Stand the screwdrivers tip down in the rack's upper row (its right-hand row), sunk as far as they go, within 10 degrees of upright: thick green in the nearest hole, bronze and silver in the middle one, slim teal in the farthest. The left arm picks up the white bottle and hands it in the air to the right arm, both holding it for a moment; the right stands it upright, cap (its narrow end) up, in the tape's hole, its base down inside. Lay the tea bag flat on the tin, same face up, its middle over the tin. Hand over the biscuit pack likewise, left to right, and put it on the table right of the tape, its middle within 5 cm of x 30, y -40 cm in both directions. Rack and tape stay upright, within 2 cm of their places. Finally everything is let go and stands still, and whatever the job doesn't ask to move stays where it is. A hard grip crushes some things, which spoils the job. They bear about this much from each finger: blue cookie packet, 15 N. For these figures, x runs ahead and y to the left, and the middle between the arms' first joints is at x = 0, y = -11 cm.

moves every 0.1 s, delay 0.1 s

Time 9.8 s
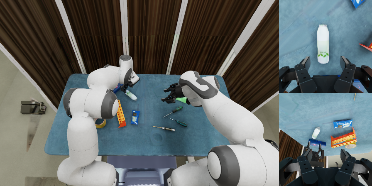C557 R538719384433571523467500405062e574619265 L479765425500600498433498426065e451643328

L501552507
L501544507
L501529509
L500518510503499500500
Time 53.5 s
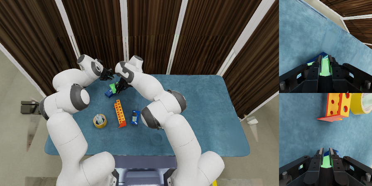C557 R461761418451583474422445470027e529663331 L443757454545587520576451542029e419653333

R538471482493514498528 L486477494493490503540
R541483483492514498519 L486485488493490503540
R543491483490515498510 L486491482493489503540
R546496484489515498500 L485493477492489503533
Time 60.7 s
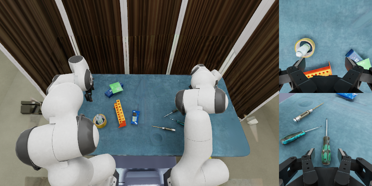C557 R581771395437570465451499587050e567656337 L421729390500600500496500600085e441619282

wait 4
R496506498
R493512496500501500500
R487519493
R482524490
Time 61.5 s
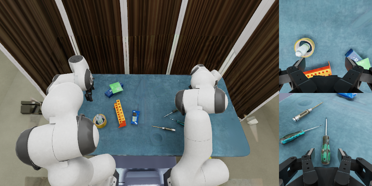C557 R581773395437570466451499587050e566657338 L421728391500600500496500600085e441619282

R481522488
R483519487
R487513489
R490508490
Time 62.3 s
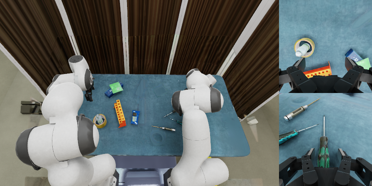C557 R574780393437570466453501588050e563658339 L421728391500600500496500600085e441619282

R499501492
R500501493
R500501493502499501460
R499500494501499501460
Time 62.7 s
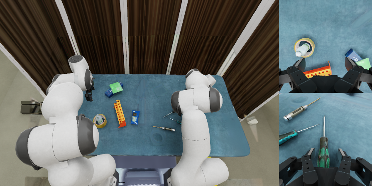C557 R574781392437570466453500588042e562659339 L421728391500600500496500600085e441619282

R499500495501499500460
R499499497501499500463
R499499499501500500472
R499499500500500500477
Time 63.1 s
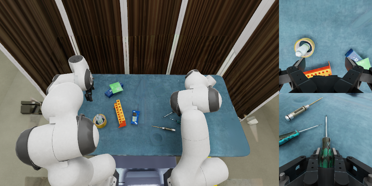C557 R574781391437570466452500588023e562658339 L421728391500600500496500600085e441619282

R499499500500500500477
R499499500500500500477
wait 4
R499493500
R499487500
R499473500502499501490
R499461499503497502490
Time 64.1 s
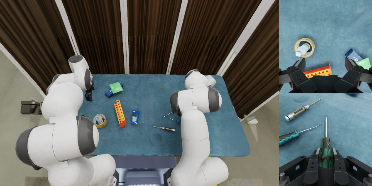C557 R573778392437570467452498588023e562655337 L421728391500600500496500600085e441619282

R495455496507492503490
R491452492510488505490
R483458487513484507490
R477466484514482509490
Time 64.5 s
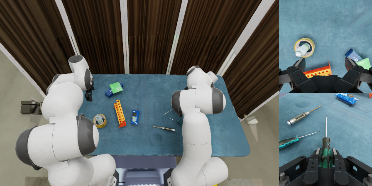C557 R571768393437571469445487583023e561649332 L421728391500600500496500600085e441619282

R474473483516480509490
R473478483517480508490
R473479484518479508490
R472479484518479508490
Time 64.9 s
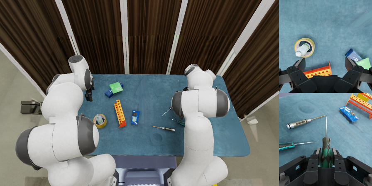C557 R562761389436570469433468567023e560642326 L421728391500600500496500600085e441619282

R472478485519479508490
R473477486519480508490
R473477486519480508490
R474477486519480508490
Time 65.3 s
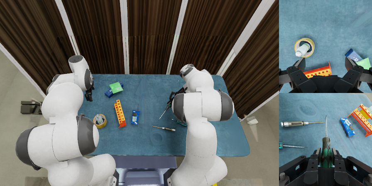C557 R551755386435570470425449542023e559636318 L421728391500600500496500600085e441619282

R474477486520480507490
R474477487520480507490
R474477487520480507490
R474477487520479507490
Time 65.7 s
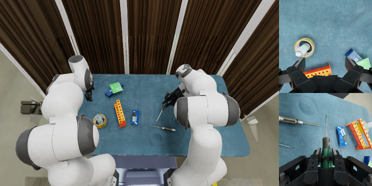C557 R542750383435570472425436516023e559630310 L421728391500600500496500600085e441619282

R474477487520479507490
R475478487520479507490
R475478488520480507490
R475478488520480507490
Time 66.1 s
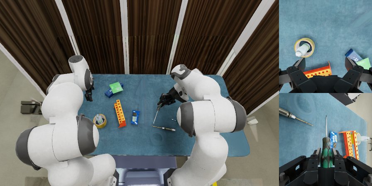C557 R533745380434570472429430491023e560627304 L421728391500600500496500600085e441619282

R475478489520480507490
R474478489520480506490
R474478490520480506490
R474478490520480506490
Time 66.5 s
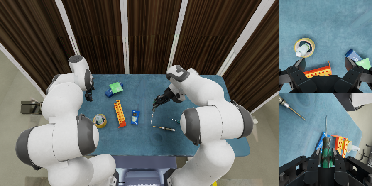C557 R524740377434571473439430464023e561624297 L421728390500600500496500600085e441619282

R474478490520480507490
R474478491520480507490
R474478491520481507490
R473478492520481507490
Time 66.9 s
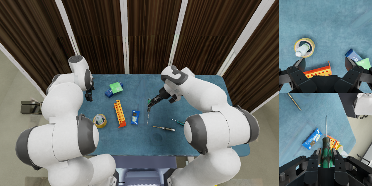C557 R515734374435571474454435439023e563622291 L421728391500600500496500600085e441619282

R473478492521481507490
R472477493521481508490
R471477493521481508490
R471477493520482508490
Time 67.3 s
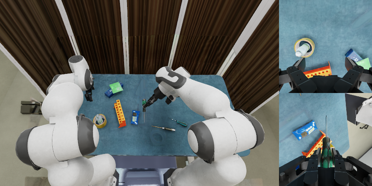C557 R507729371435572475473447419023e564620286 L421728391500600500496500600085e441619282

R470477494520482508490
R470477494520482508490
R470477494520482508490
R470477494520481508490
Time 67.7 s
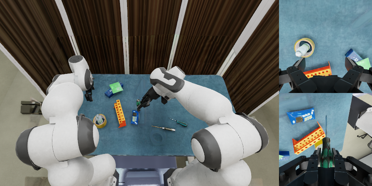C557 R496723367435572477496466406023e565620281 L421728391500600500496500600085e441619282

R470477494520481508490
R469478494520481508490
R468479494520482507490
R469481494518484507490
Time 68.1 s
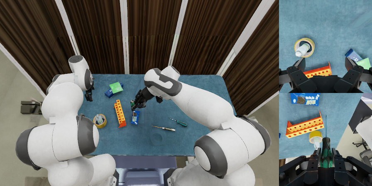C557 R488718365435572478514483402023e566619278 L421728391500600500496500600085e441619282

R476484496514488505490
R479488497510492504490
R482492499507495504490
R484494499505496503490
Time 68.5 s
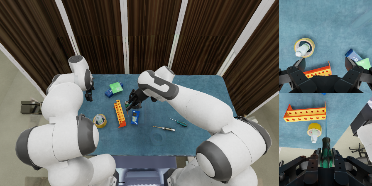C557 R480715362434573480526496404023e566619277 L421728391500600500496500600085e441619282

R485495500504497503490
R487495500503497502490
R490495502502498502490
R491496503
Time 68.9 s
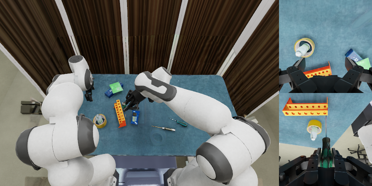C557 R478715361434573479529499404023e566619276 L421728391500600500496500600085e441619282

R490496503
R489497503
R488497503
R490498504
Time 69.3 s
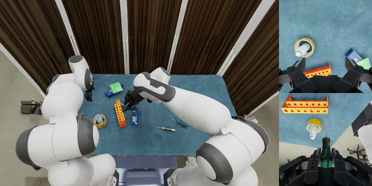C557 R476715360434572480530500404023e565619276 L421728391500600500496500600085e441619282

R493498505
R495498506
R496498507
R496498506
R496498506
R496499506
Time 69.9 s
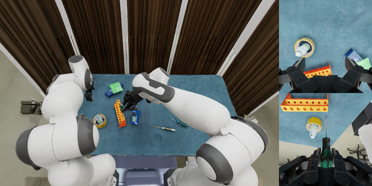C557 R475715360434572480529500404023e565619276 L421728391500600500496500600085e441619282

R497499506
R497499506
R498499505
R499499504
